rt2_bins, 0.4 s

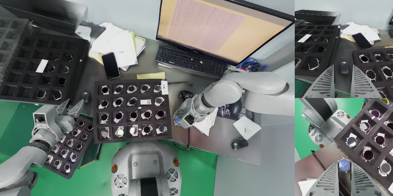R 421 -169 67, -14 16 -98, 77 64 0, 37. L 540 324 104, 76 -8 -64, -11 -99 0, 52. Base. Head -16 52. Camera 354 28 705, 29 -7 -95, -8 -100 5

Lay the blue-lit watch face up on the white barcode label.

0 129 128 135 128 128 128 184 128 128 128 128 128 128 140 128 128 128 128 128
